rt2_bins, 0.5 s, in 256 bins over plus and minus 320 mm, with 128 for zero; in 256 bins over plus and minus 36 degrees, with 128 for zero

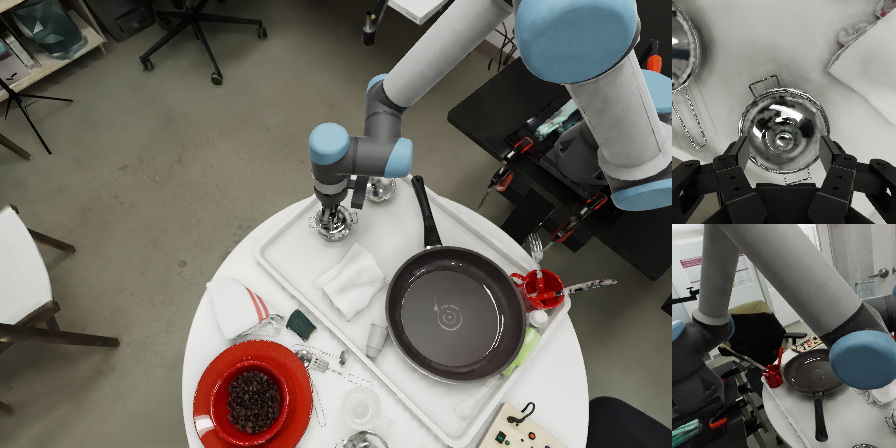R 485 -331 84, -1 0 -100, 81 58 0, 62. Camera 795 44 1017, -28 -33 -90, -74 67 -1

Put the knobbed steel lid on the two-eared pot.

0 128 128 166 128 127 128 1
